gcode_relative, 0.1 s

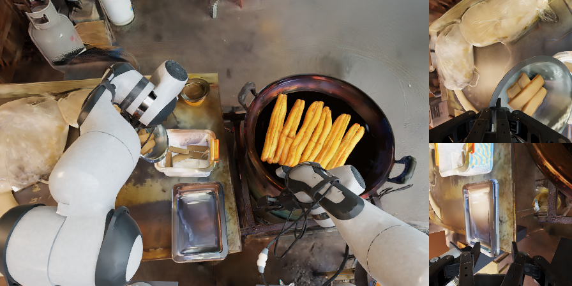R 313 -159 172, -6 62 -79, 7 -78 -62, 56. L 556 300 292, -1 55 -84, 2 -84 -55, 5. Camera 69 -6 1148, 45 2 -89, 3 -100 0

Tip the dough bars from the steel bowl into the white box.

T1 G91 G1 X0.0 Y0.0 Z0.0 A0.0 B0.0 C0.0 S55.8
T2 G91 G1 X1.2 Y-12.1 Z2.8 A4.5 B0.1 C0.0 S0.0
